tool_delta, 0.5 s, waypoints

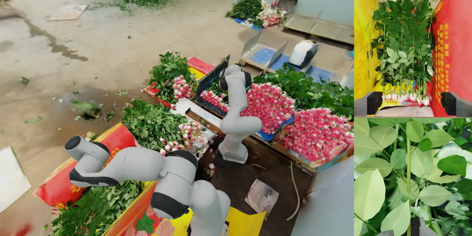R 574 1140 1308, 7 99 9, 79 0 -62, 5. L -437 871 330, 0 100 0, -75 0 66, 77. Camera 1251, 0 79 61, 100 0 0

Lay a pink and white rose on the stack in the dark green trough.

R509491513500504500499 L500500500500500500501
